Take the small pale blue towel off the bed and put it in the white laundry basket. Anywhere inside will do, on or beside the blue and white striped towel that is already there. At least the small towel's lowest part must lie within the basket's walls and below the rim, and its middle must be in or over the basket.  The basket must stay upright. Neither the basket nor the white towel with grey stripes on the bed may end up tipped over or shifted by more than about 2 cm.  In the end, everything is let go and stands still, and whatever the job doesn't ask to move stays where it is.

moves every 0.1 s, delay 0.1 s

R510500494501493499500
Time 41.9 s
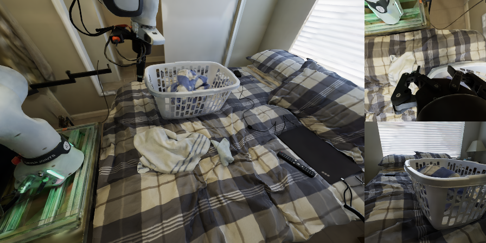C545 R451575395476597500484496599088e379470324

R520500488502486498500
R536501478502480497500
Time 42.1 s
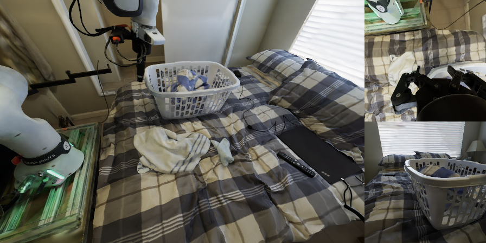C545 R451575395476597499481496598088e379470324

R551501471502478496500
R565502464503476496500
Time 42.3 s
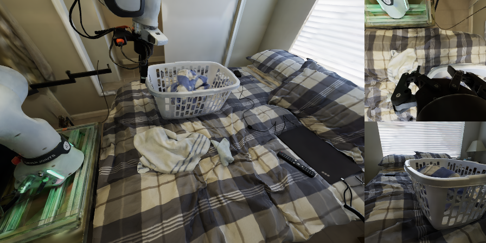C545 R455576391478597498471495596088e380470324

R575503461503476497500
R580506458503475497500
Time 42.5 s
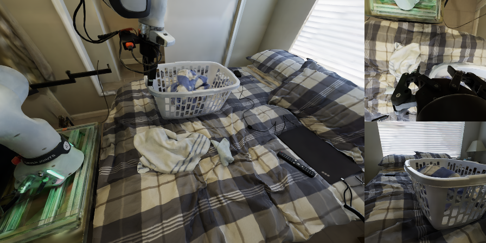C545 R464576386480598498460494592088e383470325

R583508458502475497500
R583511459502475497500
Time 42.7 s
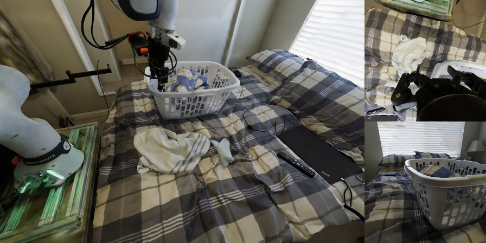C545 R475577379482598497450493586088e388470325

R583513460502475497500
R582516460502475497500
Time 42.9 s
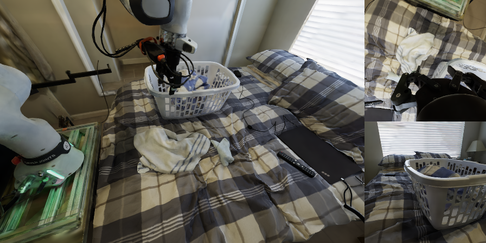C545 R489579371484599497437493577088e396472327

R583518459502475497500
R582521459502475497500
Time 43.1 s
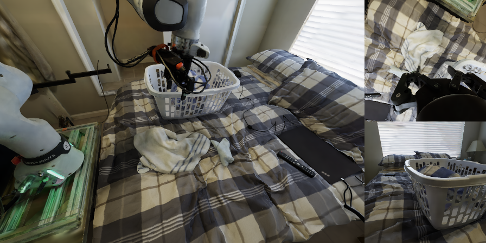C545 R497581366486599496430493571088e401473327

R582524459502474496500
R582528460502474496500
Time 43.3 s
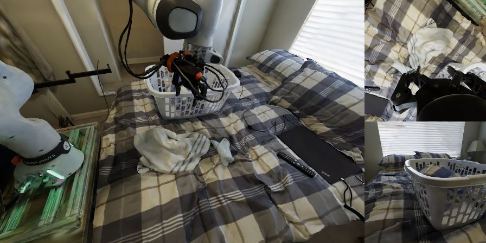C545 R508584360488599497422493562088e408476328

R581531460501474496500
R579537461501475496500
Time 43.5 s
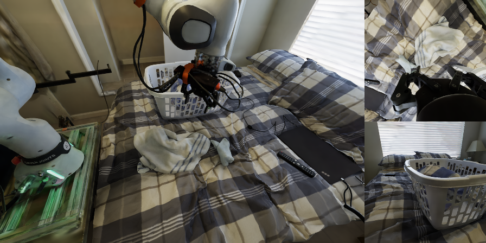C545 R518588354490599497415493552088e415479328

R578541462501475496500
R575547464502475496500
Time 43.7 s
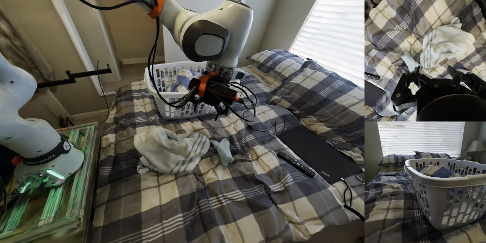C545 R530595346493600497408495538088e425485328

R573552465502475496500
R568556468502474496500
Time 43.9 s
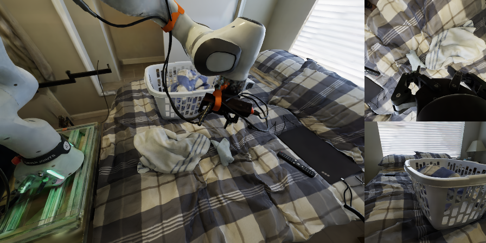C545 R537601342494600497405495530088e431489327

R563558472502474496500
R554553479502477496500
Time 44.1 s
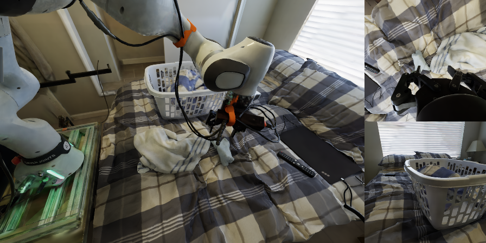C545 R545609337496600498402496518088e438496325

R546548484502479496500
R536535490502485497500
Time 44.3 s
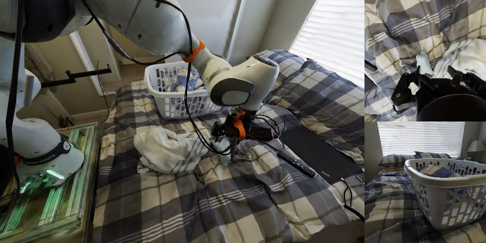C545 R552618333497600499400497507088e444503324

R529525493501491497500
R522512497501495498500
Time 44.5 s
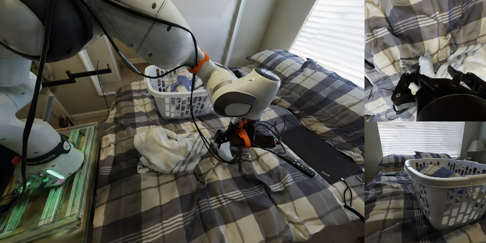C545 R555625332498600499400498500088e448508323

R517503499500497498500
R513498500500498498500
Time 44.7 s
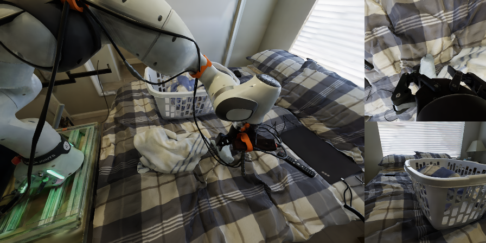C545 R557627331498600500400498498088e449511322

R510496499
R508496498
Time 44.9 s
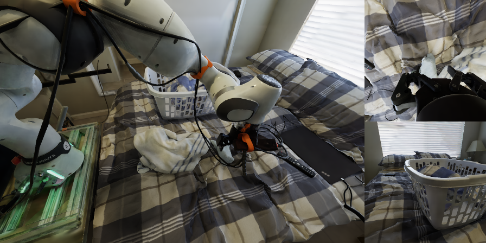C545 R558627332499600500400499498088e450512322

R507497498
R505498498
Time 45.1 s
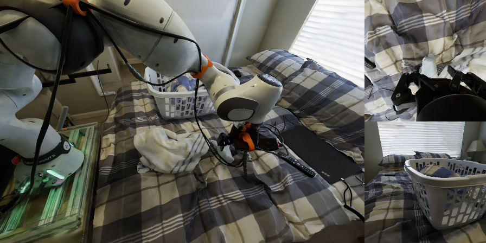C545 R559627332499600500400499498088e450512322

R503500499
hold
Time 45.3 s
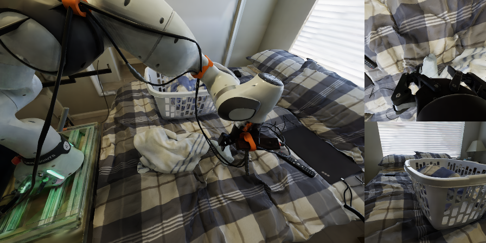C545 R560626331500600500400500497088e450512322

hold
hold
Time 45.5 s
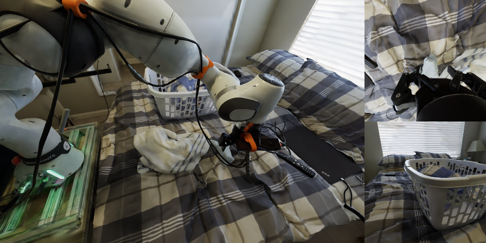C545 R560627331500600500400500497088e450513322

hold
hold
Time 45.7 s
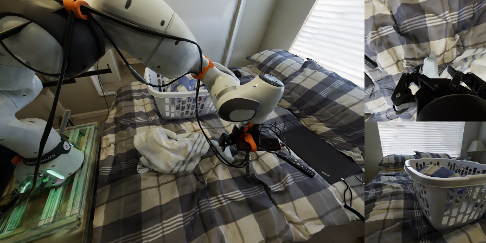C545 R560627331500600500400500497088e451513322

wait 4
R500510501
R501522503
R502540504500499500500
R504553505
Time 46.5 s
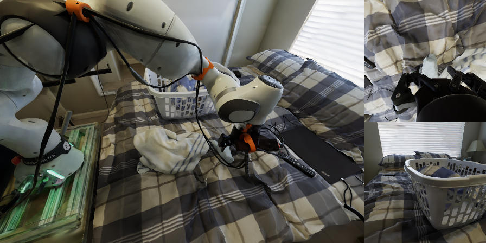C545 R559629331499600500400499496088e451514322

R507560504
R508560503
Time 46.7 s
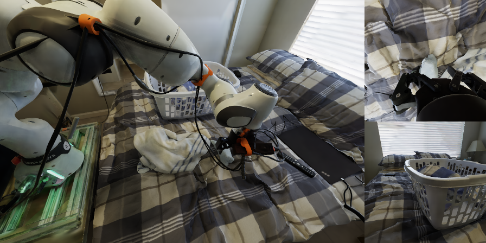C545 R558639332497600500400497496088e453519322

R509551502
R510542502
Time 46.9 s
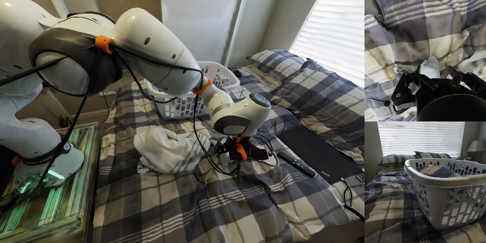C545 R558648332497600500400497496088e455524322

R510528502
R510518503
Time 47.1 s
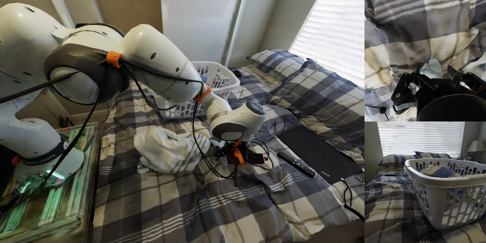C545 R558652332497600500400497496088e456527322

R509509503
R509504503
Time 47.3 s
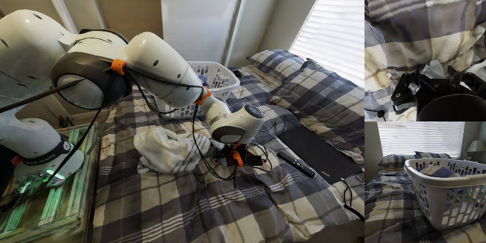C545 R559655332497600500400497496088e457530322

R508502503500499497460
R506502502499499498460
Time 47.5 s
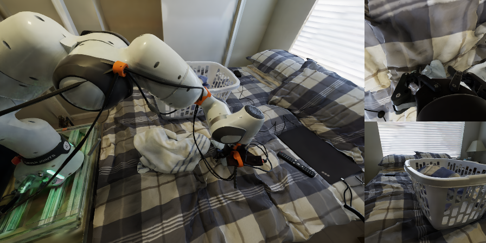C545 R559655332498600500400498496086e457530322

R505502502499499498460
R504503502499500498460
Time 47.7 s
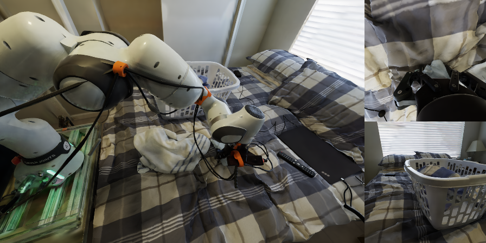C545 R560655332498600500400498495067e457530322

R503504502500500498460
R501505501500500499460
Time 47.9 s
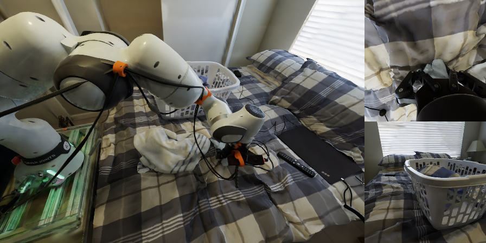C545 R561654332499600500400499495064e457530322

R500505501500500499460
R499505500499500500460
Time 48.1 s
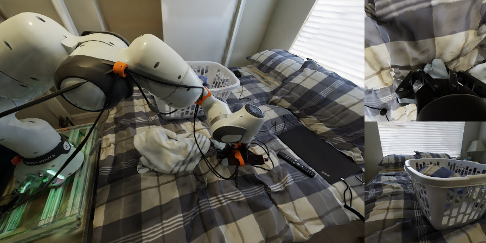C545 R561654332500600500400500495062e457531322

R498504500499500500460
R498504500
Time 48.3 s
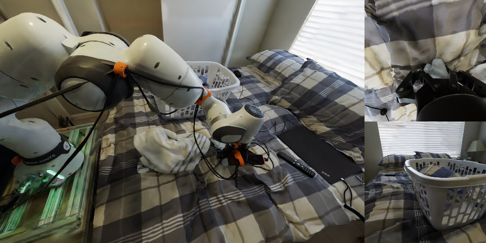C545 R561655333500600500400500495062e457531322

R498504500500500501460
R497504500500501501460
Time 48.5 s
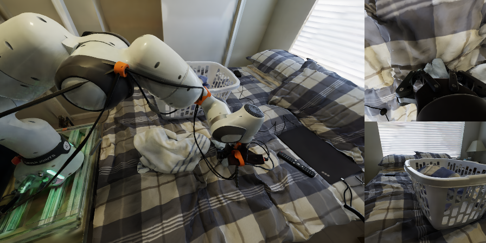C545 R561655333500600500400500495061e457531322

R497504500500501501460
R497504500
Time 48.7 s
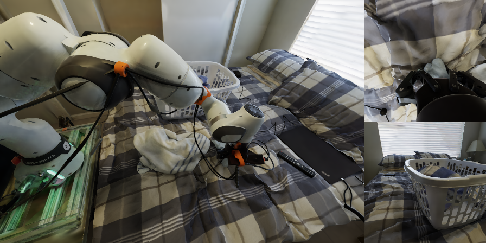C545 R561655333500600500400500495061e457531322

R497504500
R497504499
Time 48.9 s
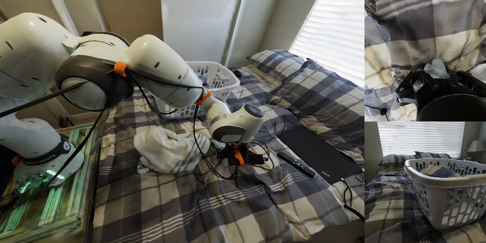C545 R561655333500600500400500495061e457531322

R497504499
R497504499
R497504499
R497504499
R497504499
R497504499
R497504499
R497504499
R497504499
R497504499
R497495499
R497486499
R497468500
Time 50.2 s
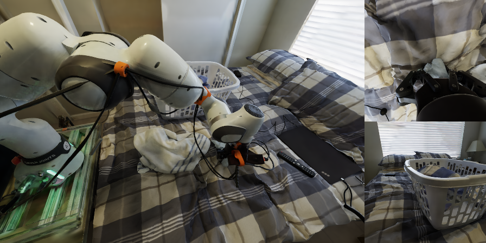C545 R562655333500600500400500495061e457531322

R496451500
R494428502
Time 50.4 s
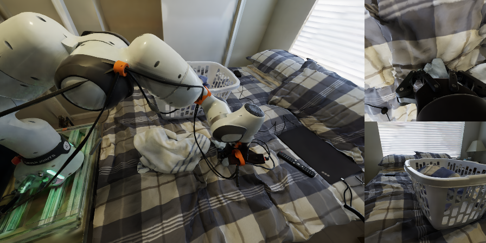C545 R562653333501600500400501495061e457530322

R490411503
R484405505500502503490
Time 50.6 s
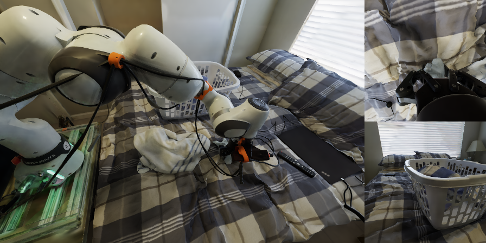C545 R564645333502600500400502494059e456526322

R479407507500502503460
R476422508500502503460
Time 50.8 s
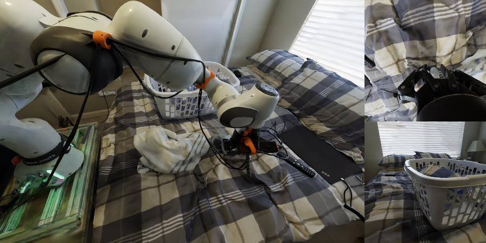C545 R565632334502600500400502494044e454520323

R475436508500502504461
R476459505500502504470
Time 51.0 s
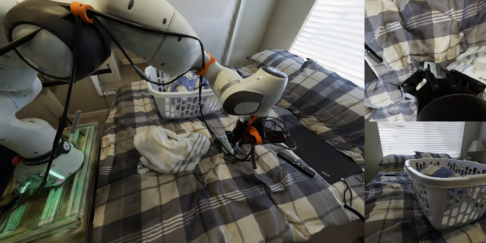C545 R565621336503600500400502494027e451514323

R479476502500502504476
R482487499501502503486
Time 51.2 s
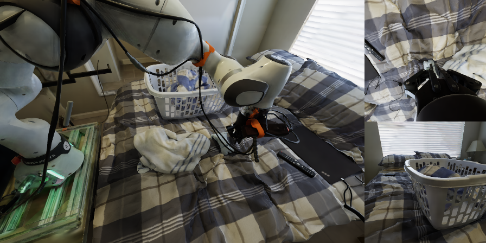C545 R563616337502600499400502494010e449510323

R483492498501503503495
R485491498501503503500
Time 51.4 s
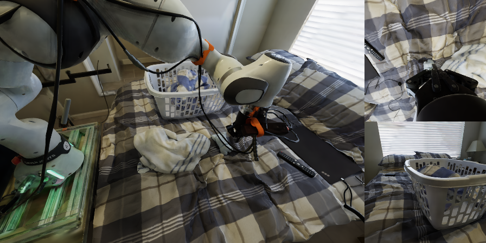C545 R562615337501600499400501494000e449510323

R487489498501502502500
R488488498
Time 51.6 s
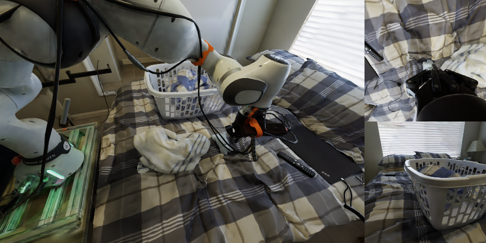C545 R561616337500600499400500495000e448509323

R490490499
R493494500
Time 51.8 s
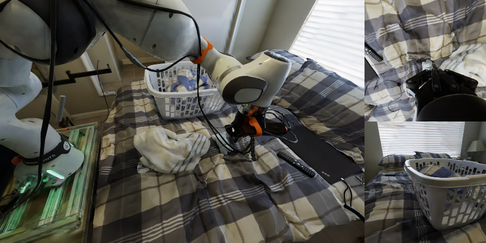C545 R560614336500600499400500495000e447508323

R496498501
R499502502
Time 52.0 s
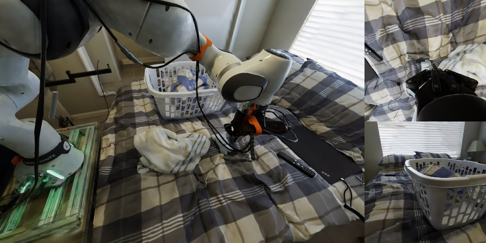C545 R559612336499600499400499496000e446506323

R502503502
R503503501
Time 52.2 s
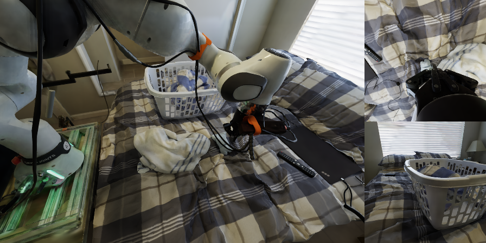C545 R558612336499600500400499496000e446506323

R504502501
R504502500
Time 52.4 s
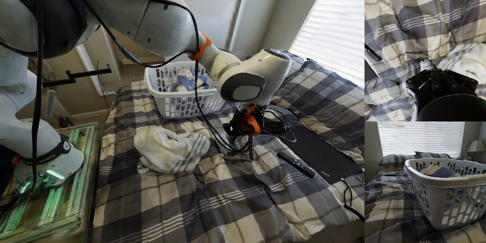C545 R558613336499600500400499496000e446506323

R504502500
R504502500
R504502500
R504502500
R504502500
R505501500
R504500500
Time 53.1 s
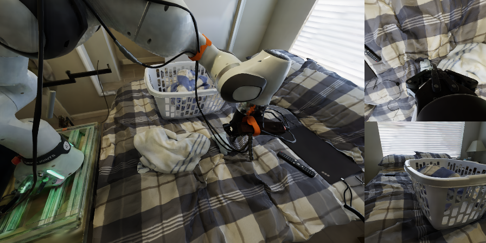C545 R558613336499600500400499496000e446506323

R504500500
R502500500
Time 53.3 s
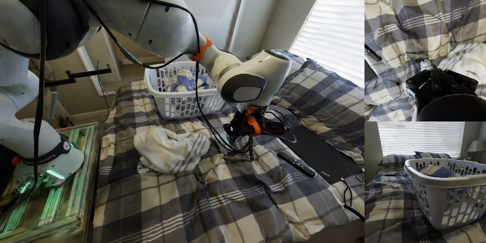C545 R558613336499600500400499496000e446506323

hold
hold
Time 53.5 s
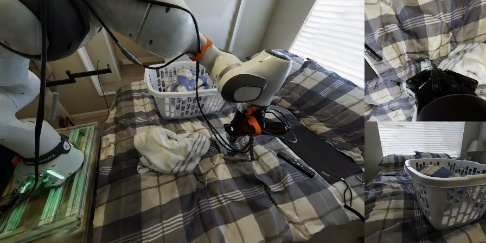C545 R559613336499600500400499496000e447506323

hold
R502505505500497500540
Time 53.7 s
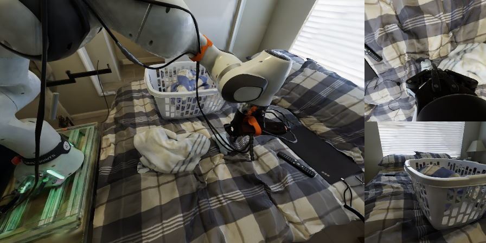C545 R559613336499600500400499496000e447507323

R504511511500494500540
R508521519500491500540
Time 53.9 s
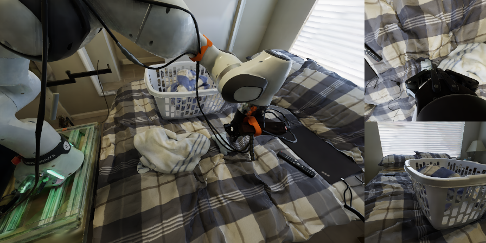C545 R559614337499600501400499494012e447507323

R511529525499490499540
R513532526498489499540
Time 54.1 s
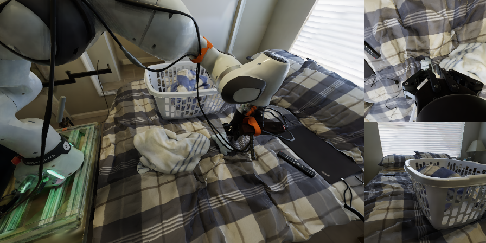C545 R559616340499600501400499491025e448509323

R514531525498489499540
R513524519497489499540
